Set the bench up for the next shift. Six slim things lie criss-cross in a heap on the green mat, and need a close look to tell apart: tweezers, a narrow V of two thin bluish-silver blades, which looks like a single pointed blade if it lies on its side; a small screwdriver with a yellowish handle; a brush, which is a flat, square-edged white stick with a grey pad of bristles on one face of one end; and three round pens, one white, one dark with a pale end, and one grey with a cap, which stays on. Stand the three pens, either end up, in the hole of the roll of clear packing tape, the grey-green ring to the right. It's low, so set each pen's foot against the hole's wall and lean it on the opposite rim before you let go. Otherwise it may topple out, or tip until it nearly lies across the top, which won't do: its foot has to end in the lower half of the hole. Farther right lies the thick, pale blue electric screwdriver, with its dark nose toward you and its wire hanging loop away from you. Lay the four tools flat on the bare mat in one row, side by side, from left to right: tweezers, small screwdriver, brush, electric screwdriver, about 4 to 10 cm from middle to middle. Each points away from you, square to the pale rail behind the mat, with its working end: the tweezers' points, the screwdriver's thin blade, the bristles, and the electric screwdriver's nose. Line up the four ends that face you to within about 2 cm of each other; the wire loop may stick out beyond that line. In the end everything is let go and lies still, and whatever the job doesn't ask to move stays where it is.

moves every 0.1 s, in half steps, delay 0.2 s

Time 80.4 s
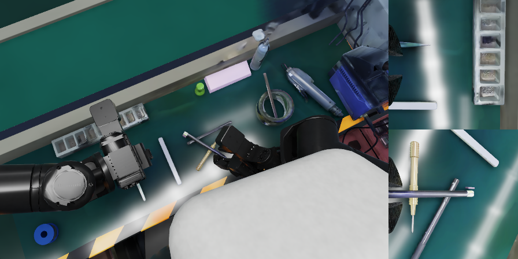C577 R512710280458587526553500585009e612641240 L458693273493599516591500541023e388593241

R500500500500500500492
R500500498500500500492
R500488498
R498476498
R496462502
R496454504
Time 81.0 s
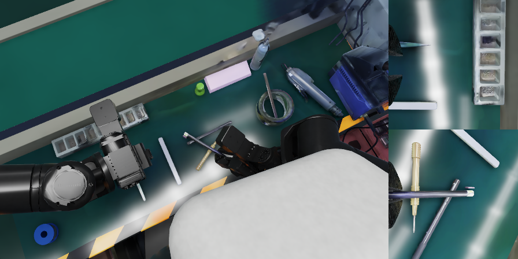C577 R512708280458587526553500585009e612641240 L458693273493599516591500541023e388593241

R498468506
R496486508e504494508
hold
hold
hold
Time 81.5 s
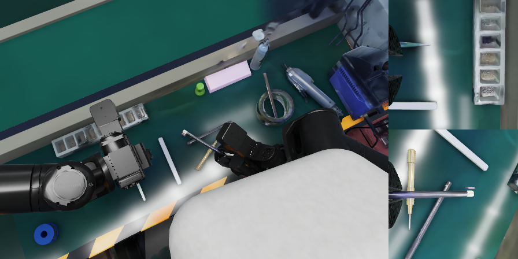C577 R512703280458587526553500585009e611641241 L458693273493599516591500541023e388593241

hold
R530488508496508492492
R557476513491516485492
R557470521491518487492e511478529
R567464522487520483492e524456545
R587456523485522477492
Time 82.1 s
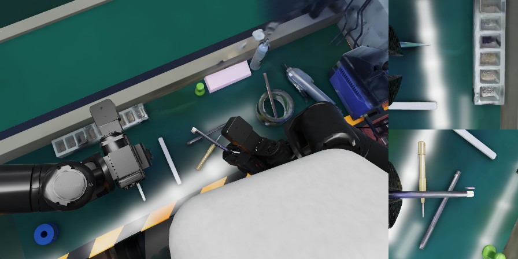C577 R520699281466591524560501580009e612639244 L458693273493599516591500541023e388593241

R579456526487522481491
R569462522487520483492
R559466517487516485491e534426542
R561468519487516485492e536420538
R569468522487516485492
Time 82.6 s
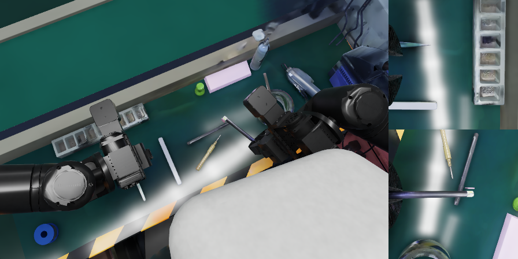C577 R538689285485598515574501568009e619626253 L458693273493599516591500541023e388593241

R563470519489516487492
R563474521487518487492
R565476521485518487492e519436517
R565480525487518487492e519434517
R564494533487518487492
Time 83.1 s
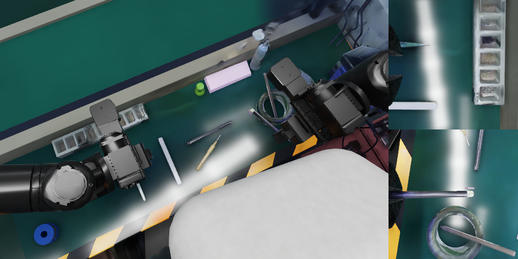C577 R554682288497600502583501556009e624613259 L458693273493599516591500541023e388593241

R562512535483518489492
R554518533484518491492
R528538532492510494492e485486523
R510556531e479494527
R505544522
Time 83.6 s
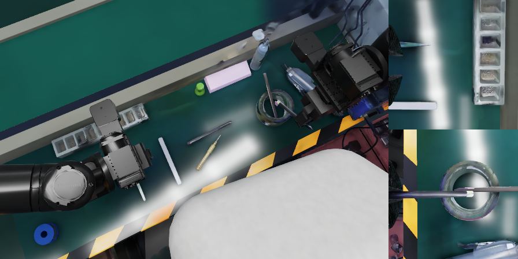C577 R567685296504599491590500543009e624606263 L458693273493599516591500541023e388593241

R501530514
R496528508
R496522502e493494510
R496512500e497488510
R502502504500500500514
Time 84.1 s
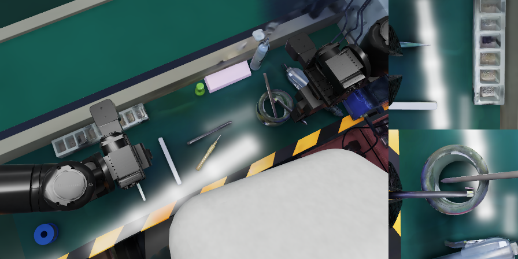C577 R567694300505599490590500544009e621606266 L458693273493599516591500541023e388593241

R500500502500500500512
R500500500500500500510
hold
hold
hold
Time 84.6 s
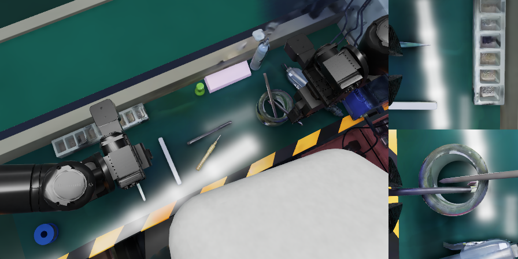C577 R567694300505599490590500544019e621605267 L458693273493599516591500541023e388593241

hold
R500482500
R500464500
R500456504516500507507
R500458504529500514507
R502474498520498509506
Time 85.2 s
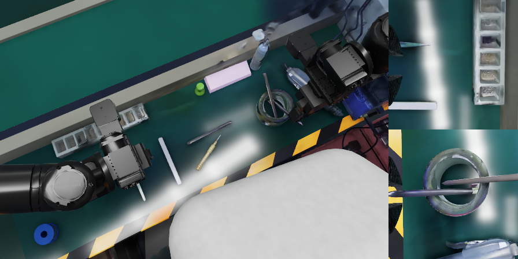C577 R567688301503600494590500544021e623603266 L458693273493599516591500541023e388593241

R500492496506498502500
hold
hold
hold
hold
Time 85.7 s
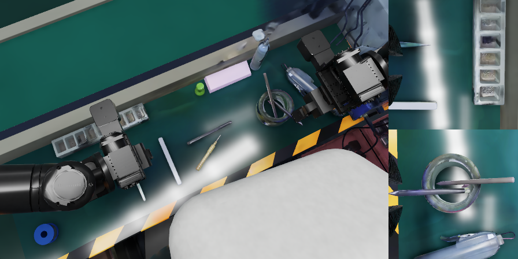C577 R567685301499600503590499544026e628601261 L458693273493599516591500541023e388593241

R496502500e498500502
R484508503502496502500e494502508
R464514508504490506500e485504517
R445518513506486508500e479506525
R429520518507482510500e470504534
R415524518507478512500e462504540
R405524519509472513500e456502546
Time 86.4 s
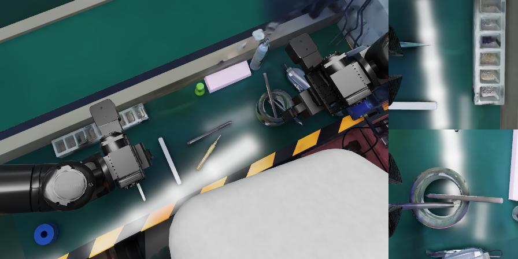C577 R556689303493600506585503552026e624602265 L458693273493599516591500541023e388593241

R397524517511466513500e449500547
R391524512511462513500e443496549
R390522506511458513500e439492549
R390518498511452511500e435488549
R394516490512448509500e429484546
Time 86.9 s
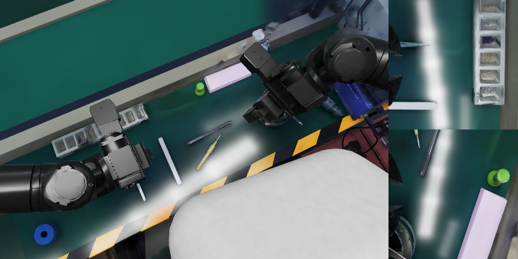C577 R529696307477597511564507576026e611601276 L458693273493599516591500541023e388593241

R401516483510444507500e428480544
R415516478508442502500e428478538
R427514472508440500500e428474534
R444514469508440496500e430472528
R462516468508442492500e433470524
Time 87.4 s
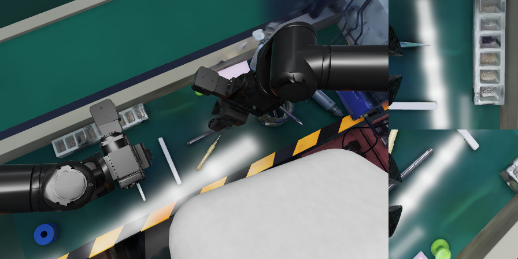C577 R504700301466594503518503598026e594597286 L458693273493599516591500541023e388593241

R476516469507446488500e435472519
R491516474507450486500e439472515
R499514482505456486500e447474511
R509512488505462484500e454478508
R510508495505468486500e462482504
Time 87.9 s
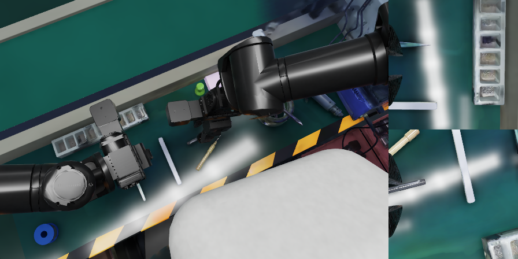C577 R498703293476597493470500596026e579591291 L458693273493599516591500541023e388593241

R508506496505478490500e474486503
R508504502504488492500e484492501
R506500504502496496500e492496502
R502498504
R502500504
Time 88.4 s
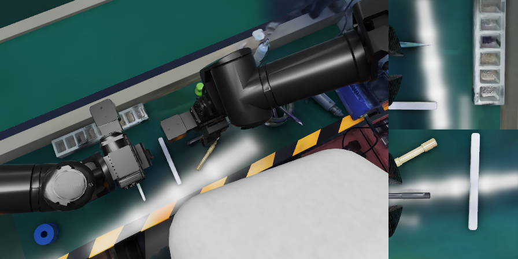C577 R499705291485598492454500589026e573588292 L458693273493599516591500541023e388593241

R502500504
R502500504
R502500504
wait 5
R496516500
R494532498
R495536490
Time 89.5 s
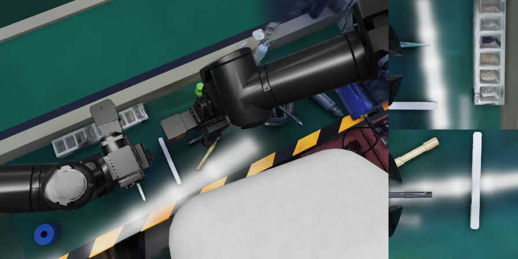C577 R499705292485599493455500589026e573589292 L458693273493599516591500541023e388593241

R497532490
R496522494e504532496
R498516494e508530496
R496506492498500502474
R498502494498500500474
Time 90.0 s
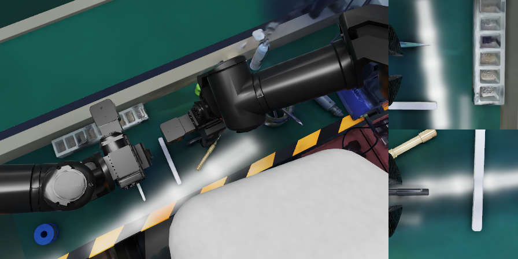C577 R498712292485599493454500589026e571594291 L458693273493599516591500541023e388593241

R500500496498500500482
R498500496498500500492
R498500496500500500492
R498500496500500500492
R500490496
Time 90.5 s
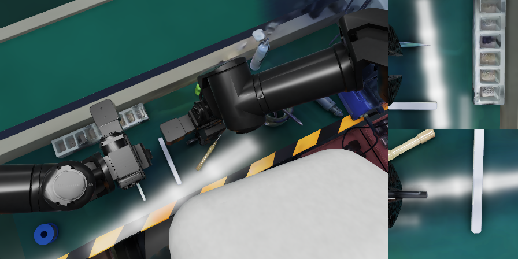C577 R498712292485599493455500589008e572595291 L458693273493599516591500541023e388593241

R500476498
R500462502
R500454504
R500470504e514492501
R500488506e510504499
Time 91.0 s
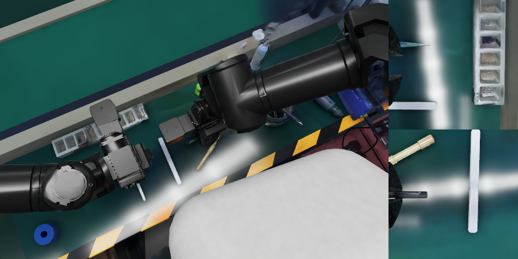C577 R498706290485599492455501589008e573593291 L458693273493599516591500541023e388593241

hold
hold
hold
hold
R513484511498514506492
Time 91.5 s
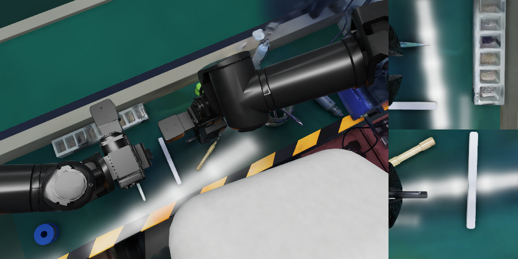C577 R498705291485599492455500589008e575592291 L458693273493599516591500541023e388593241

R527468523495530514492
R536462536495538516492
R534464532495538518492
R534466532495538518492
R536468534497536518492
R534470536499536518492
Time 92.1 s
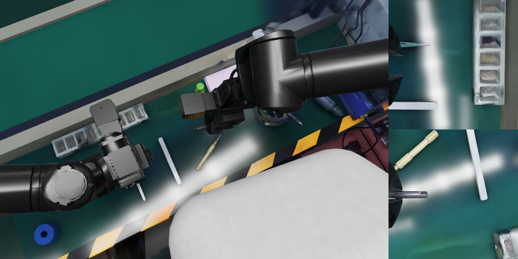C577 R507696298470595495484500599008e594593287 L458693273493599516591500541023e388593241

R536472534499538518492
R536474534499538518492
R538474536501536518492
R540476536503536516492
R540478536503536516492
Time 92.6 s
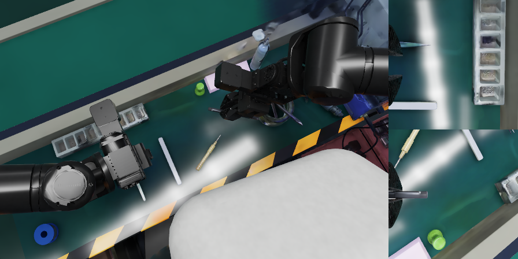C577 R516689308455589508517500599008e613595277 L458693273493599516591500541023e388593241

R540480534505536516492
R544482536505538516492
R544484532505538514492
R546488534507536514492
R546492532509536515492
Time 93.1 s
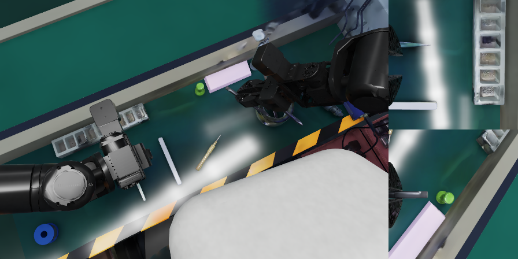C577 R527684318450581529549500587008e626596264 L458693273493599516591500541023e388593241

R552500531509538513492
R551512523509536513492
R551524517509536513492
R542546498509536511492
R531558486510536509492
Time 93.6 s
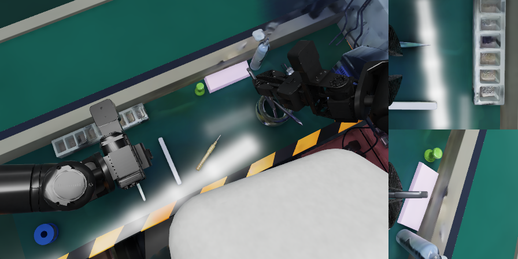C577 R539683327453570553575499566008e634598253 L458693273493599516591500541023e388593241

R515556475502520504492
R505544474
R504520494
R502514496
R500506500500500500514
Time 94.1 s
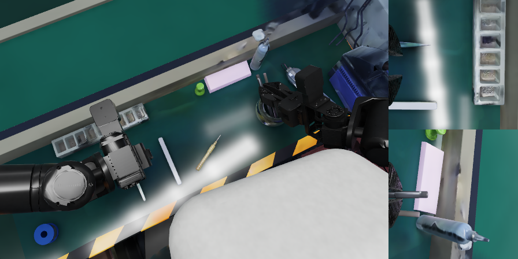C577 R543693324460567563584500554008e635603249 L458693273493599516591500541023e388593241

R500504500500500500512
R500502500500500500510
hold
hold
hold
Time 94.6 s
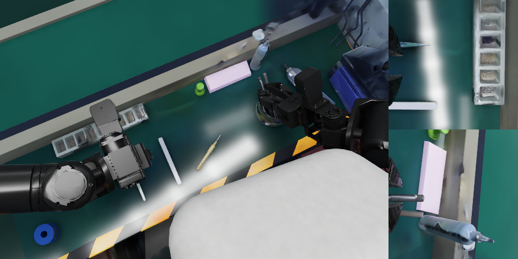C577 R543694324460566563584500554018e635604249 L458693273493599516591500541023e388593241

hold
R502474500
R502446500
R500430506488500493533
R498434506477500485533
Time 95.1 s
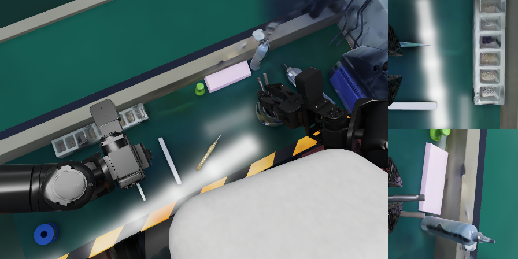C577 R544690323460567562584500554019e635602249 L458693273493599516591500541023e388593241

R493444518488500491525
R491466518502498498510
R500496502
hold
hold
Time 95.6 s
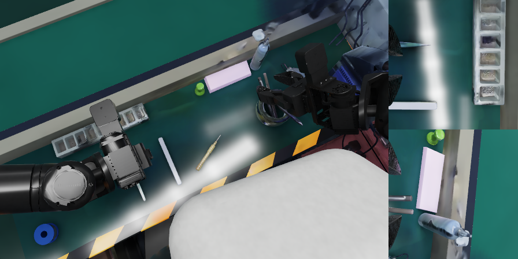C577 R544682324465576555584500554051e635597251 L458693273493599516591500541023e389593242

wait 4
L506504504500506500500e506500508
L519512515500518502500e516500531
L541524526498532504500e533502560
L562532537496546504500e554502583
L580536540496556502500e571500594
L592536539494562502500e589500601
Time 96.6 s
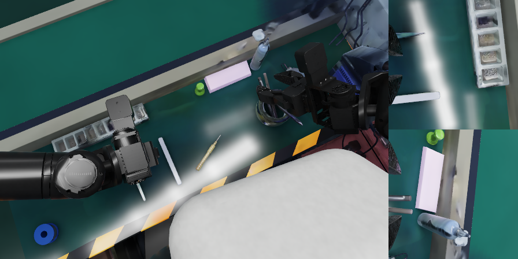C577 R544682324465576555584500554051e635597251 L465697276494599514598503521023e396593251

L603532529492564504500e605500598
L611524522490562503500e617500592
L614516508488558501500e620498576
L606508498488552499500e615498560
L593502491490544499500e602496543
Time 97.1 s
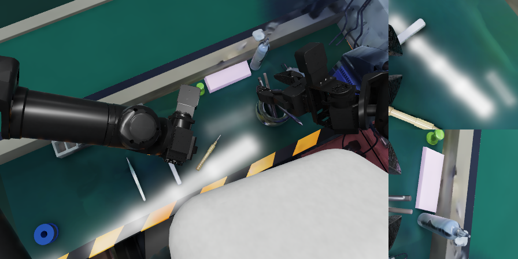C577 R544682324465576555584500554051e635597251 L491704281499600506594503467023e418593272

L571496490492532500500e581498528
L544496492494520500500e549498515
L518498499498508500500e522500507
L506500500
hold
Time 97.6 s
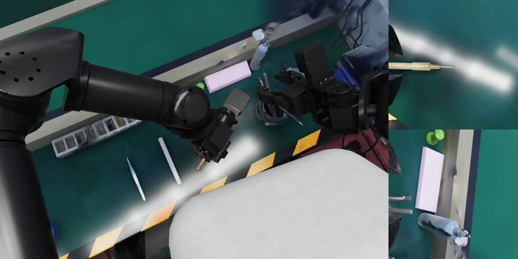C577 R544682324465576555584500554051e635597251 L505704278500600500583500444023e436593280

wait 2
L502512500
L500522500
L498528498
L498526498
L500522498
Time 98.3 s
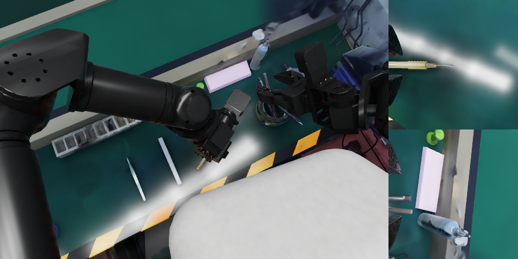C577 R544682324465576555584500554051e635597251 L506708279500600500583500444023e437595280

L500518500e498528494
L500514500e494528494
L500510498
L500504500500500500477
L500502500500500500477
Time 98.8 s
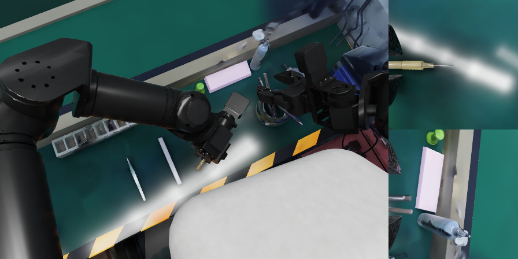C577 R544682324465576555584500554051e635597251 L506711278500600500583500444023e437599280

L500502502500500500484
L500502502500500500489
L500500500500500500489
L500500500500500500489
L500488500
L500476500
L500468502
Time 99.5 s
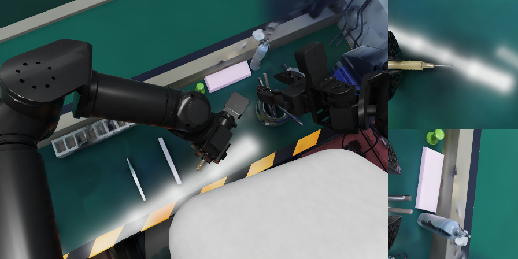C577 R544682324465576555584500554051e635597251 L506711278500600500583500444011e437599280

L500468502
L500468502
L500480500e490500497
L500492502e492506498
hold
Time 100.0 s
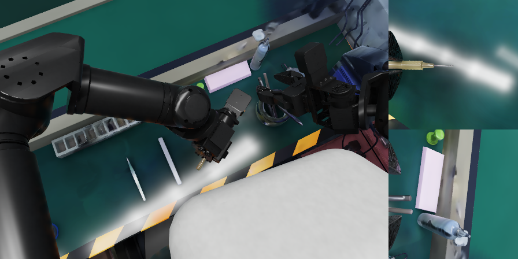C577 R544682324465576555584500554051e635597251 L506705278500600500583500444011e435596280

hold
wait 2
L496498500500496500490e492502498
L486500497500486498490e472508491
L472504493500472496490e445516477
L455506488500460494490e422522464
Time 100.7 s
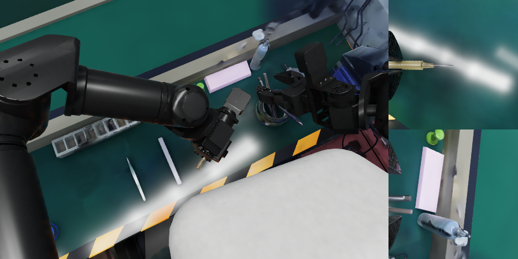C577 R544682324465576555584500554051e635597251 L505704279501600500585500448011e430598277

L441504481500450494490e405524449
L427498474498442496490e395524432
L418494466496438496490e394522418
L412490461496436498490e399514409
L408486455496438502490e411508405
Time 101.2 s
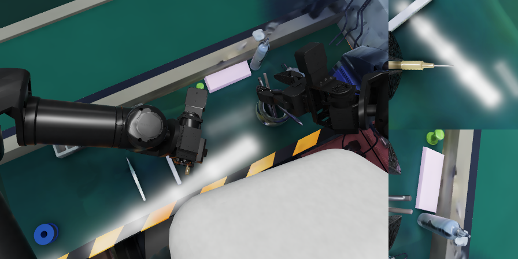C577 R544682324465576555584500554051e635597251 L489705275504600502600496491011e410602265

L414482451496444504490e425502408
L426480454494452504490e440496419
L444482463496462502490e457494436
L467488476498478502490e476496461
L489496487498492500490e491500483
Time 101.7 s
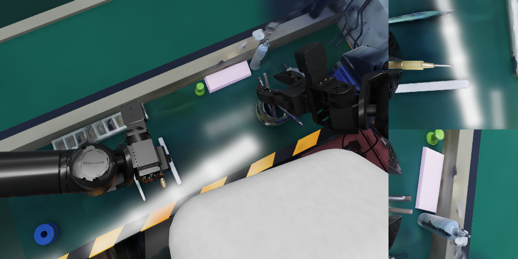C577 R544682324465576555584500554051e635597251 L468701266501600500593499538011e393604246

hold
hold
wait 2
L500512498
L500524498
L500530498
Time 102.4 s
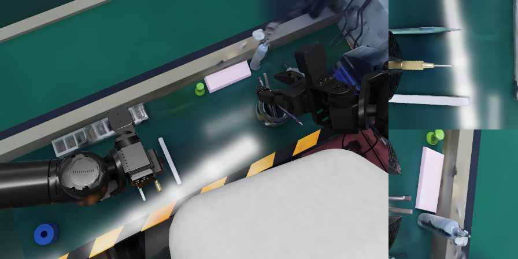C577 R544682324465576555584500554051e635597251 L467701264501600500591499541011e391604242

L500532498
L500530498
L500522496
L500520498
L500522500
